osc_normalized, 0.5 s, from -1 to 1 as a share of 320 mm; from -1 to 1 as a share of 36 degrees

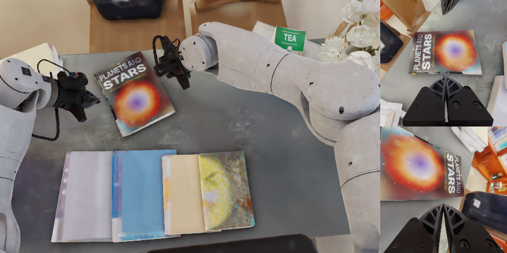R 572 59 79, 31 48 -82, 79 35 50, 0. L 485 255 78, 23 -45 -86, -91 -41 -4, 0. Camera 96 25 881, 34 -3 -94, -9 -100 0

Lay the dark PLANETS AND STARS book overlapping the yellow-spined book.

[0.001, 0.000, -0.002, 0.000, 0.000, 0.000, 1.00, 0.000, 0.001, 0.001, 0.000, 0.000, 0.000, 1.00]
